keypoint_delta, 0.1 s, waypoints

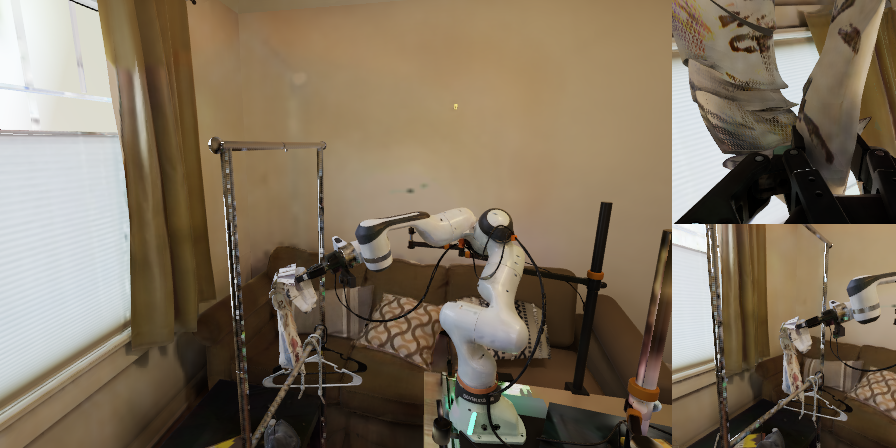R -129 463 1209, -89 33 -32, 24 -26 -93, 35. Camera 1189, 0 22 98, 100 0 0

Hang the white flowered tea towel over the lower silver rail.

R517537500507487467491505532
